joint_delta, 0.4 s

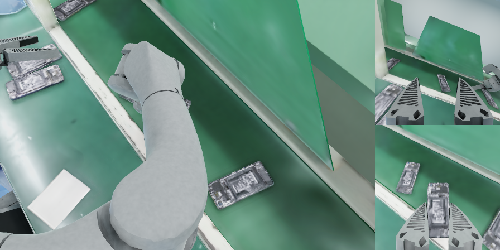R joints 31 -37 -99 -101 126 -44 -48, 521 -11 59, 29 19 -94, 53 -85 -1, 71. L joints 124 -14 -14 -167 -25 30 -8, 342 271 202, 92 0 -39, 14 -93 33, 119. Camera 262 -451 834, 31 43 -85, 81 -59 0

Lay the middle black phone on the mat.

R506502493433435448558465 L500500500500500500500499
